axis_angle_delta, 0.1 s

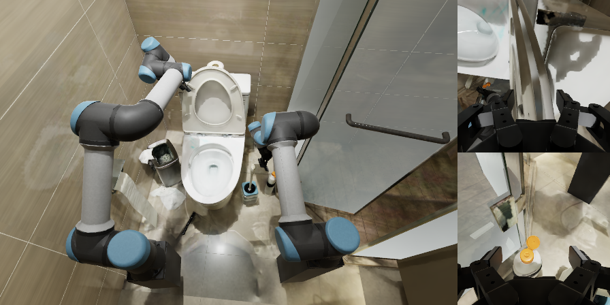R 549 -282 336, -54 -40 -74, -64 77 5, 85. L 832 191 762, 7 -47 -88, 100 4 6, 56. Camera -186 43 1641, 55 -4 -84, -6 -100 0

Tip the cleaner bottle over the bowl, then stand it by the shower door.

right position: 0.3 -0.7 -1.3; rotation: -0.68 0.01 0.74 2.2
left position: 0.0 0.0 0.2; gripper: 5.6
